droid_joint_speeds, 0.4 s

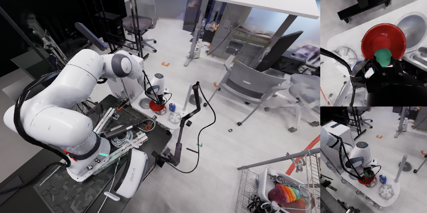R joints 23 80 -18 -81 42 154 -6, 624 42 91, 1 -2 -100, 24 97 -1, 48. Camera 73 -372 1035, 45 33 -83, 60 -80 1

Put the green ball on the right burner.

[-0.23, -0.08, 0.02, -0.08, -0.06, 0.01, -0.45, 0.91]
